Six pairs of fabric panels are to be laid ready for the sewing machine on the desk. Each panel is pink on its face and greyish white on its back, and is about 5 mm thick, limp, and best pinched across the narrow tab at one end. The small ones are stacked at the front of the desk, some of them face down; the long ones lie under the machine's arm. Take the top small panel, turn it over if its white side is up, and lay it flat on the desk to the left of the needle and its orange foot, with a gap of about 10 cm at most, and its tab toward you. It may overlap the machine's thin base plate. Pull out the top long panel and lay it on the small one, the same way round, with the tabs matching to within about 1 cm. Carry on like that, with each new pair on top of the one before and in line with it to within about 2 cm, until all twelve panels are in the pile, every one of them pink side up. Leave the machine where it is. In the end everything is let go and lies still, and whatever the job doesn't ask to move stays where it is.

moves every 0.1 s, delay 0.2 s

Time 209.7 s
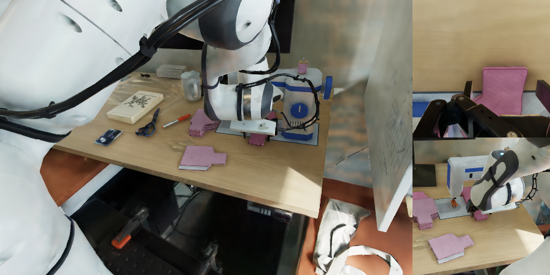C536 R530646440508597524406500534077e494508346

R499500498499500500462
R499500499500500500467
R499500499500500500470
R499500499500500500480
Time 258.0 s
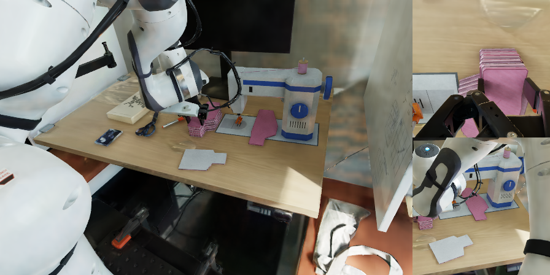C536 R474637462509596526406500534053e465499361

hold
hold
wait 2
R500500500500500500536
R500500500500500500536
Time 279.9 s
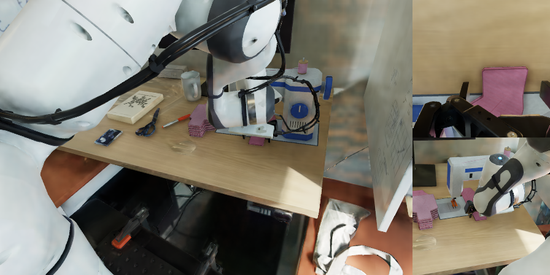C536 R530649441511596526407501536088e496511345

R499498498
R499498498
R499498498
R500498498
R500498498
R500498498
R499499498
R499499498
R499499498
R498499498500500500494
R498499498500500500494
R498499498500500500487
R499498499500500500492
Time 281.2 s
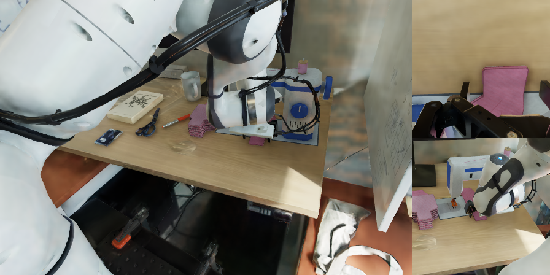C536 R530649441510596526407500536085e496511345

R499499499500500500488
R500499500500500500494
R500500500500501500462
R500500500500501500467
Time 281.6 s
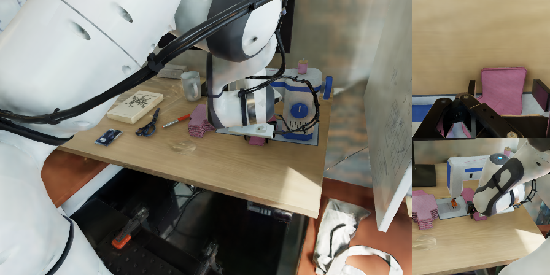C536 R530649441510596526407500536068e496511345

R500500500500501500470
R500500500500501500480
R500501500500501500483
R500501500500500500483
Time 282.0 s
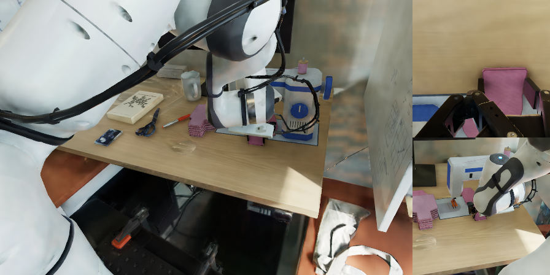C536 R530648441510596526407500536053e496510345

R500501500500500500483
hold
R500494499
R500488498
R499471497
R498456495
R497439492
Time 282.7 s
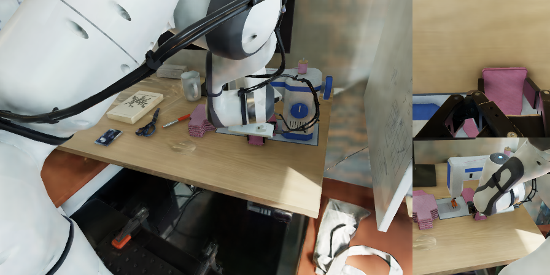C536 R530646441510596526407500537053e495508344

R496428489
R495422487
R494420485
R493420484
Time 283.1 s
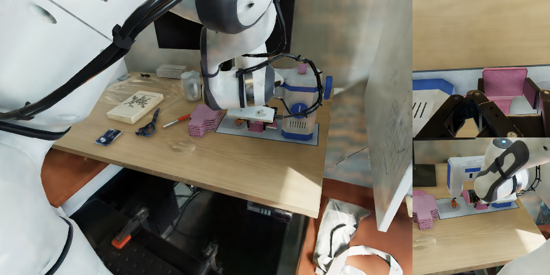C536 R530628441511596527408499538053e493497338

R493421484
R494423484
R496423485
R497432486
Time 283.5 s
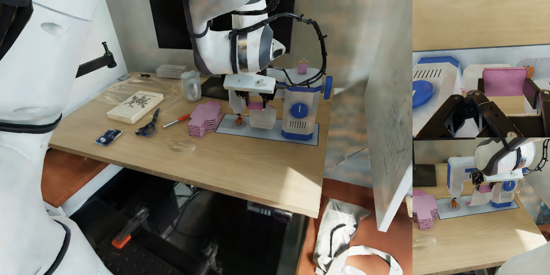C536 R529604439510596527408499538053e486482329

R498439488
R499461491
R500478494
R501491496
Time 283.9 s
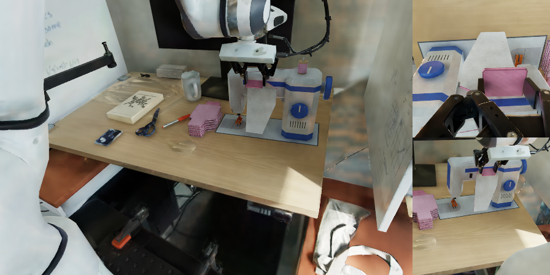C536 R528585436510596526408500538053e479473323

R502497498
R503497500
R503496502
R503495502
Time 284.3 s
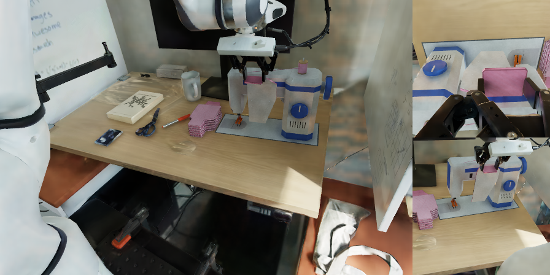C536 R527584434510596525407500538053e476471321

R502496503
R502497503
R502498503
R501498502
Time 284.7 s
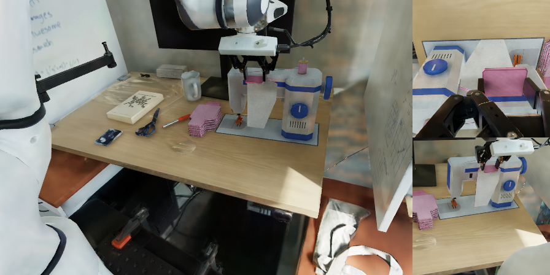C536 R527584434510596525407500536053e477471321

R501499502
hold
hold
hold
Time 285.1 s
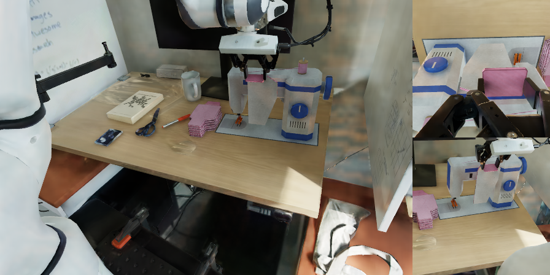C536 R528583435510596526407500536053e477471321

hold
hold
hold
hold
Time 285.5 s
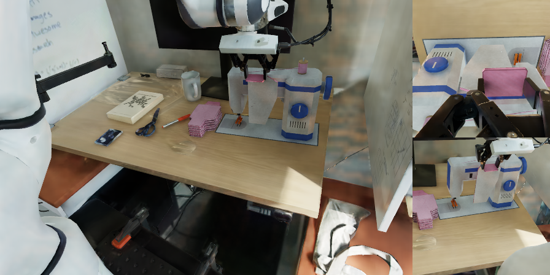C536 R528583435510596526407500536053e477471321

hold
hold
hold
hold
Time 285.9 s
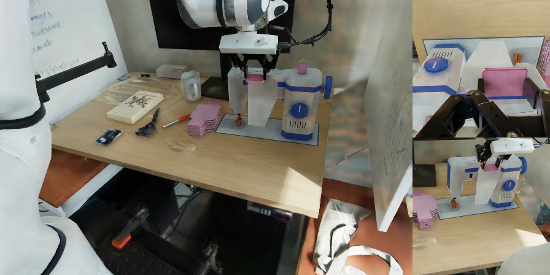C536 R528583435510596526407500536053e477471321

R486501506
R472501511501500500490
R468500511
R462500512
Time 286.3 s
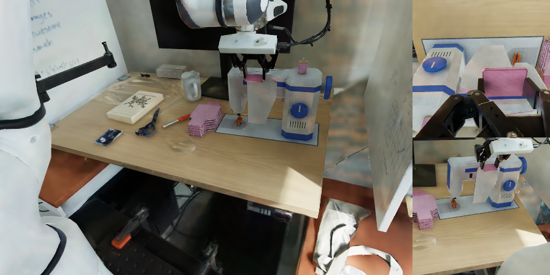C536 R525583436510596526406500535053e476471322

R459499510502502499490
R456498510502503498490
R465497506503503497490
R466496505503503496490
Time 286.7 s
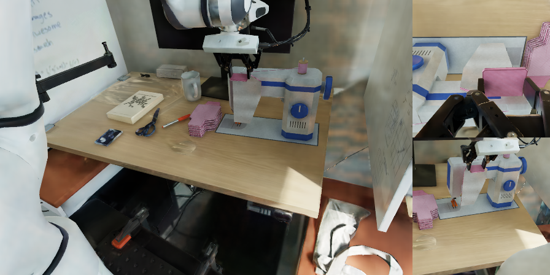C536 R513584442507596526406498534053e474471324

R466496505503502496490
R463497507503502496490
R470497505503502496490
R469497506504502496490
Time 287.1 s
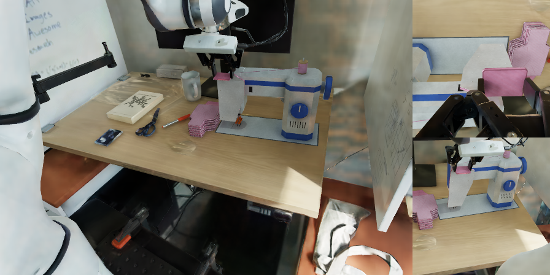C536 R501584446507596527406498534053e470470326

R468497507504502495490
R464497509504502495490
R471497507504503496490
R473497513504503496490
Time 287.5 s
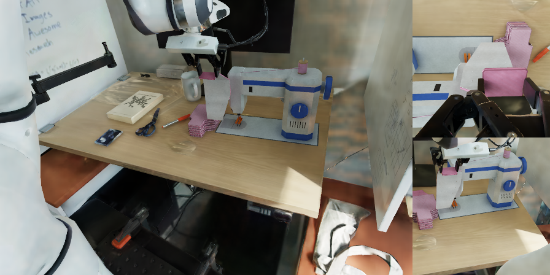C536 R489583450508596528406498533053e467469328

R477497520505502496490
R476498527506502495490
R481498525506502497490
R490500534507502497490
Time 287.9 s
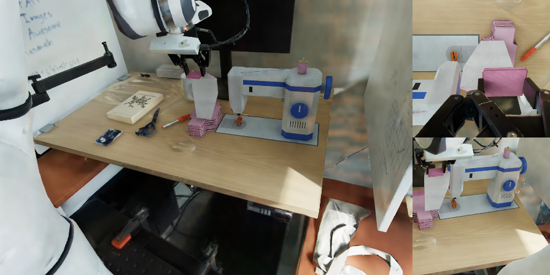C536 R479583454511595529406500533053e464470331

R500502542508502498490
R506504550509501498490
R506506543508501499490
R509507545508501499490
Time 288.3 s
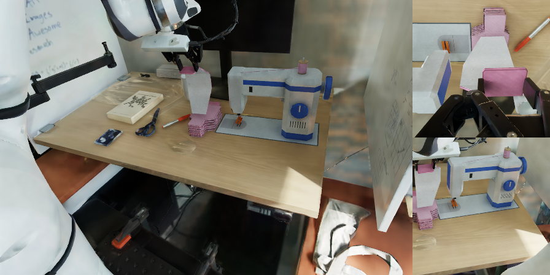C536 R476582463514593533406502534053e463472335

R513507547508501499490
R517505552508501498490
R514504545508501498490
R514507546508501498490
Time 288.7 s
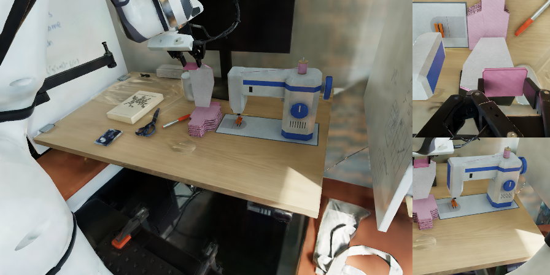C536 R479583475515592538406501534053e466478342

R515509548508501498490
R517509552508501498490
R514509545507501498490
R515512546507501498490
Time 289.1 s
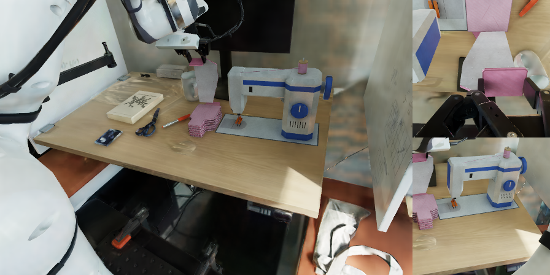C536 R483584484516590541406501534053e468485348

R516515547507500498490
R518517550508500497490
R514514540507500497490
R504517516503499498490
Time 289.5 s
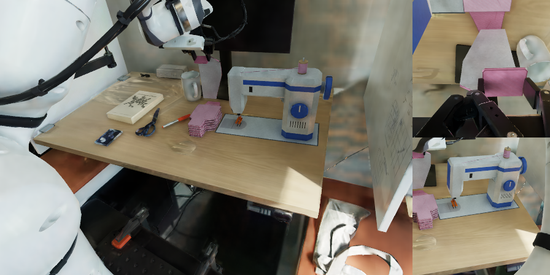C536 R487587497517587545406500535053e469494356

R495518493500499500490
R489518476498499500490
R491511477
R490513469497499500490
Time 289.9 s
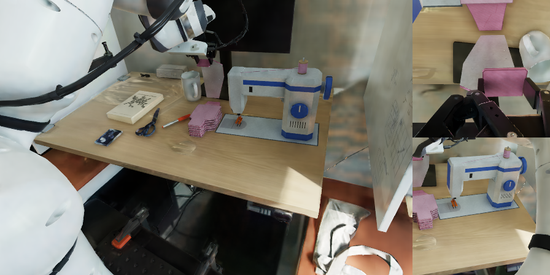C536 R487593500517588545406500535053e469500359

R490514462496500501490
R488517455495500502490
R489514460496501502490
R488516460496501503490
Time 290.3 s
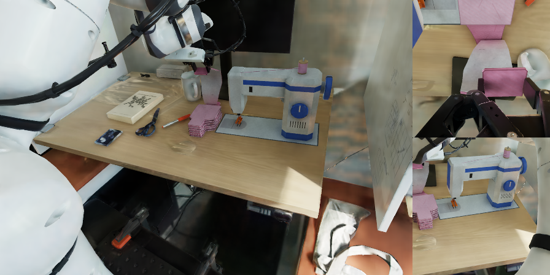C536 R484599493515590540406501534053e469498358

R486519460496502503490
R484524457496502504490
R487519464497502503490
R488522466498502503490
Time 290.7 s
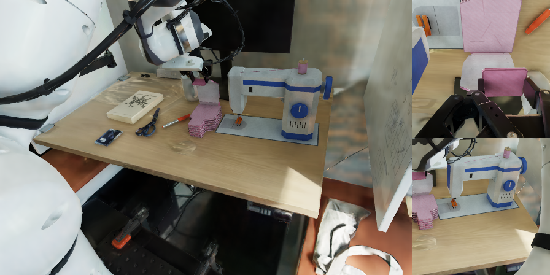C536 R481607482513593533406502533053e470495356

R490525468498502502490
R490530467498502502490
R491525473
R491526477501501501490
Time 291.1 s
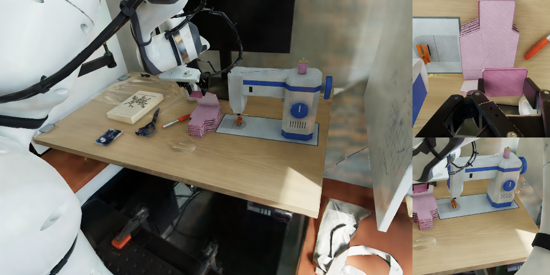C536 R478616474511596527406501534053e470495356

R491526481501501501490
R492527483
R492525485
R494519490
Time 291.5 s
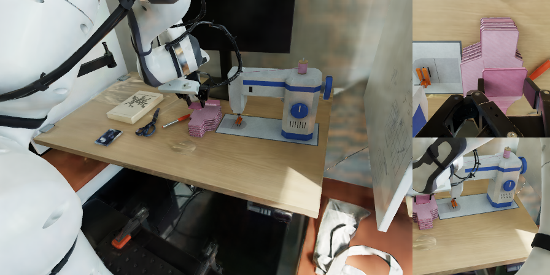C536 R476624467510596525406501534053e470495356

R495516492
R495513494
R495512495
R495511495
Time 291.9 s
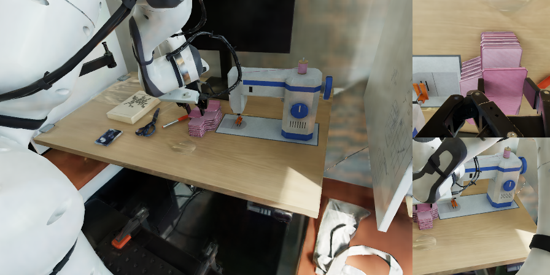C536 R475629465510596524406502534053e469497358

R495510495
R495510495503501501490
R495510495
R495509496
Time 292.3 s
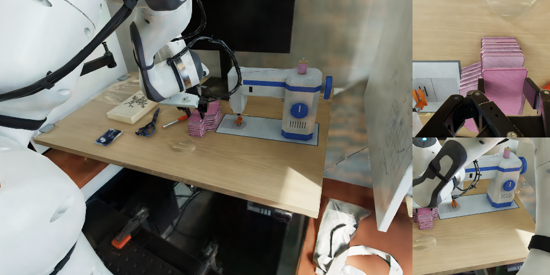C536 R475632464511596524406502534053e469498359

R496506497
R496504497
R496502498
R496501498
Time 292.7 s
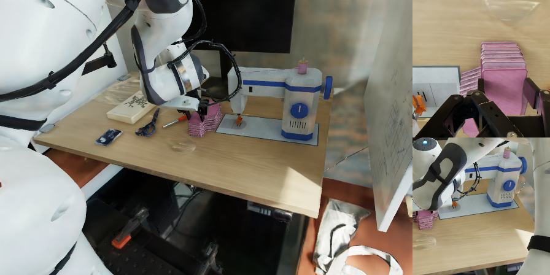C536 R475634463510597524406501534053e469499359

R496501498
R496501498
R497501498
R498500498
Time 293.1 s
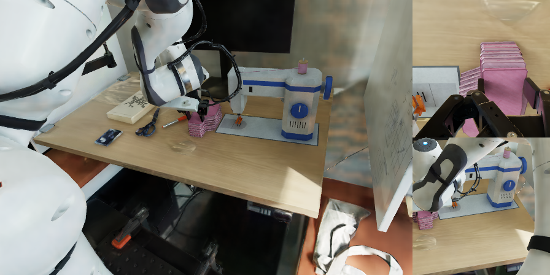C536 R474634463510596525406501535053e469499359

R499499499
R499499498
R499499498
R499499498
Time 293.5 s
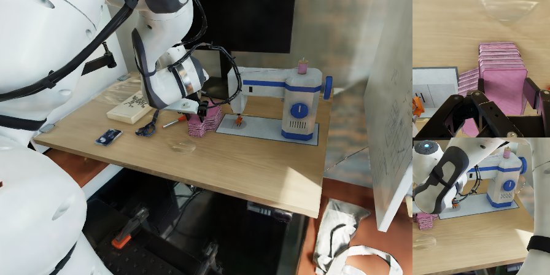C536 R474635463510596527406500535053e469499359

R499499498
R499499498
hold
hold
hold
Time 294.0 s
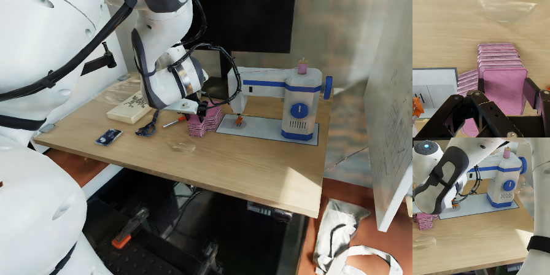C536 R474635463510596527406500535053e469499359

R502499500
R502499500
R502499501
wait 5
R500499500499500500536
R500499500499500500536
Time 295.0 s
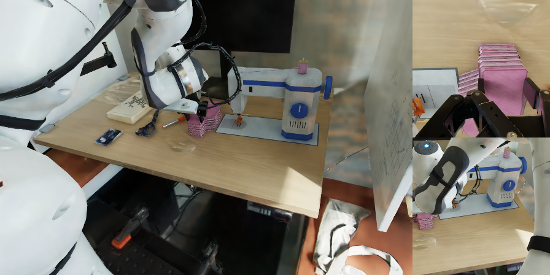C536 R474635463510596527406500535053e469499359

R500498500499500500535
R500498500499500500526
R500484495499500500516
R499470489499500500507
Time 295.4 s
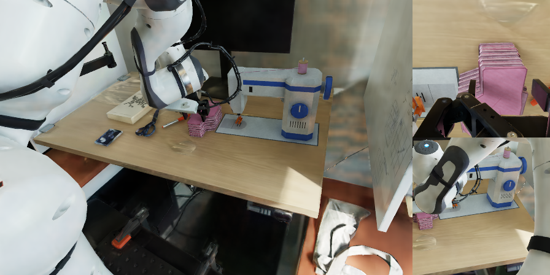C536 R474634463510596527406500535077e469498359

R507458474501500500500
R514451459502499499500
R523451445503499498500
R527454439505498499500
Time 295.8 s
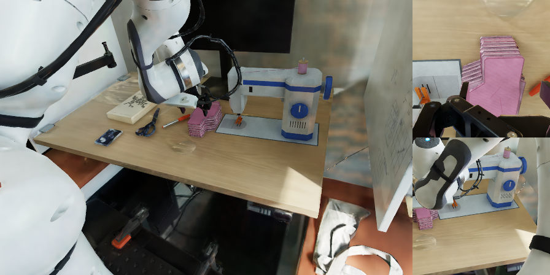C536 R476625460512595529407500536088e468491353

R528457436506497498500
R528460436506497498500
R524464442505497498500
R520468450505497498500
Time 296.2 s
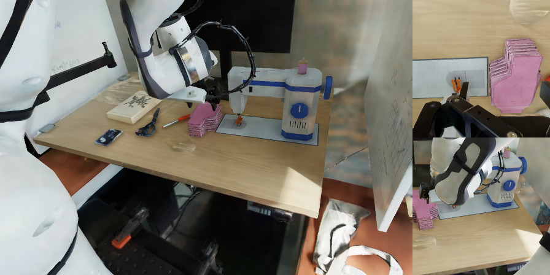C536 R487612445513593533407500537088e468478341

R509478467504496498500
R500487481503496499500
R494493493501496500500
R494497499501496500500
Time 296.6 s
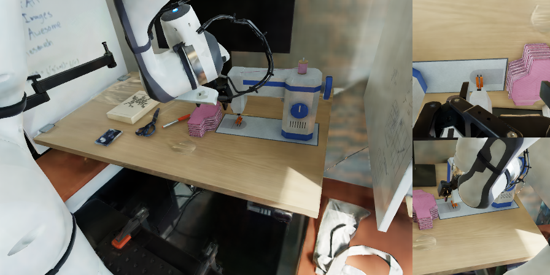C536 R493605433515592537407501538088e466471331

R496498501501497500500
R498498501
R499498502
R499498501
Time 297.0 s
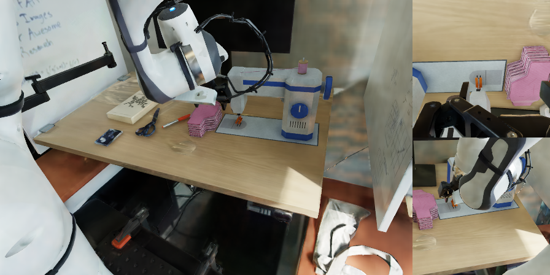C536 R492605432515592537407501536088e465470330

hold
hold
hold
hold
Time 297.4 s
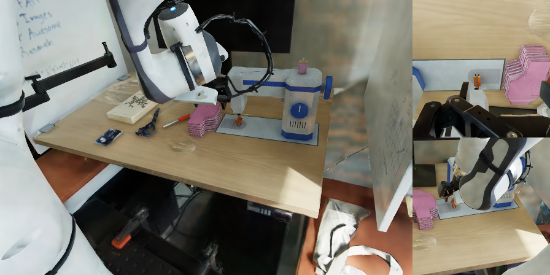C536 R492604432514591538406501535088e466470330

hold
hold
hold
hold
